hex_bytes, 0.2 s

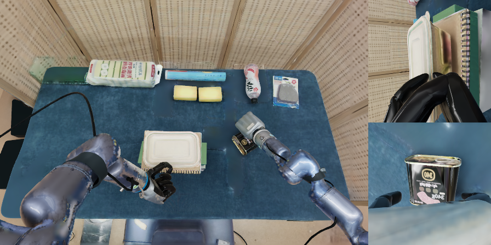R 281 778 250, 26 95 -17, -49 28 83, 90, tips -12 79 135, -18 155 142, -26 78 90, -36 77 70, -51 84 60. L -31 640 100, 34 49 80, -5 86 -50, 6, tips 17 95 105, 41 108 136, 37 73 85, 46 78 65, 62 74 56. Camera 859, 1 93 36, 100 -1 0

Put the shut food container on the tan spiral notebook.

80080080080080080001880080080080080080080080080080080080080080080080982780A8267F981AFFF800800800800800800800800800800800800800800800
